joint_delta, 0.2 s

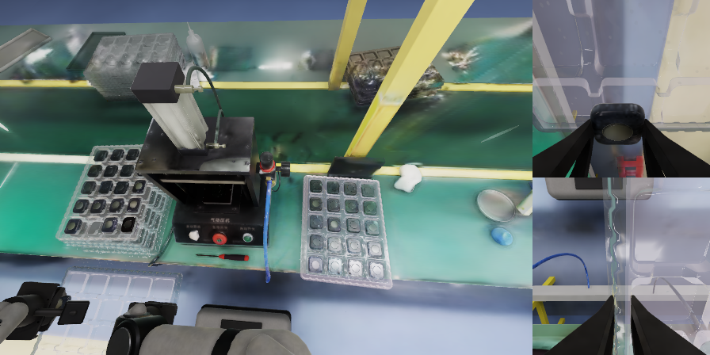R joints -60 14 -96 -104 -38 2 -68, 254 91 69, -1 0 -100, 1 100 0, 12. L joints -44 90 -80 -129 -23 40 -49, 263 366 95, 1 26 -97, -100 2 0, 38. Camera 350 -176 671, 43 7 -90, 6 -100 -5

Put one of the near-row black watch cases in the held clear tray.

R500500500500500500500488 L500501498499501499501487
